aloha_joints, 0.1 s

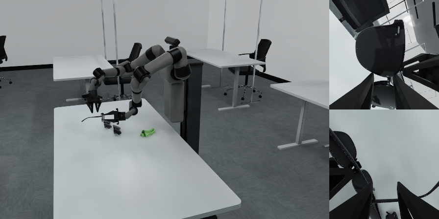R joints -48 32 -41 -95 22 65 -55, 553 -57 188, 2 50 -86, 86 -45 -24, 35. L joints -74 2 -120 -92 -118 -67 -90, 500 -1 158, 98 -19 -1, -7 -44 90, 28. Torso joints 618. Base. Camera 687 1755 840, -30 -89 -34, -95 32 0
[-1.291, 0.034, -2.093, -1.610, -2.066, -1.173, -1.569, 0.31, -0.843, 0.556, -0.715, -1.653, 0.391, 1.133, -0.959, 0.39, 0.618, 0.000, 0.000, 0.000]

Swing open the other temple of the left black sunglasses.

[-1.291, 0.034, -2.093, -1.610, -2.066, -1.173, -1.569, 0.26, -0.871, 0.557, -0.754, -1.681, 0.361, 1.082, -0.987, 0.39, 0.618, 0.000, 0.000, 0.000]
